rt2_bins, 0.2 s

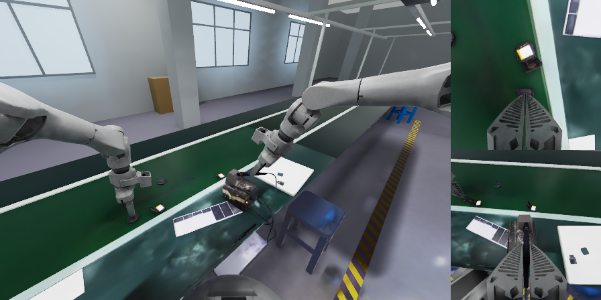R 463 -97 180, 30 32 -90, 73 -68 0, 14. L 376 441 23, -5 9 -99, -89 -46 0, 0. Base. Camera -117 30 634, 87 0 -50, 0 -100 0

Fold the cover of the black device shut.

0 130 130 126 128 128 128 236 128 128 128 128 128 128 255 128 128 128
